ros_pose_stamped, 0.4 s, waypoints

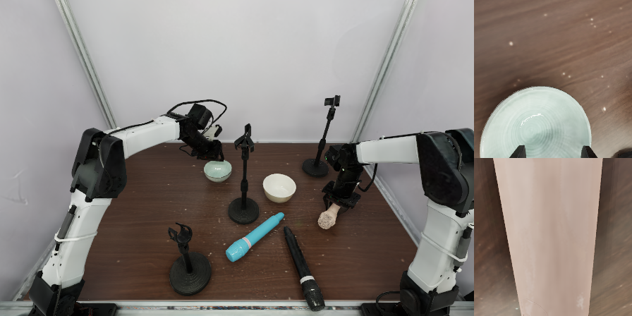R 309 -324 25, -6 4 -100, -70 -71 1, 34. L 491 80 109, 36 -43 -83, -43 -86 26, 41. Camera -172 6 645, 78 0 -63, 0 -100 0
right_pose: {position: {x: 0.3093, y: -0.3243, z: 0.0248}, orientation: {x: -0.925, y: 0.378, z: 0.034, w: 0.007}}
right_gripper: {position: 0.0339}
left_pose: {position: {x: 0.4906, y: 0.0800, z: 0.1093}, orientation: {x: 0.939, y: -0.184, z: 0.226, w: 0.184}}
left_gripper: {position: 0.0407}

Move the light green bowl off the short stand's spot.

right_pose: {position: {x: 0.3094, y: -0.3241, z: 0.0248}, orientation: {x: -0.925, y: 0.378, z: 0.034, w: 0.007}}
right_gripper: {position: 0.0000}
left_pose: {position: {x: 0.4853, y: 0.1355, z: 0.1149}, orientation: {x: 0.964, y: -0.117, z: 0.192, w: 0.143}}
left_gripper: {position: 0.0409}
